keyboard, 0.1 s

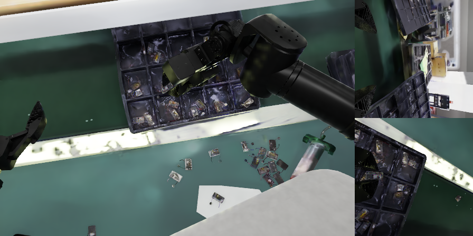R -24 751 353, -51 86 0, -50 -30 81, 15. L -347 643 279, 9 27 96, 100 1 -10, 92. Camera 861, 0 94 34, 100 0 0

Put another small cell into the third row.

R> d6 r1 w5 e1 x6
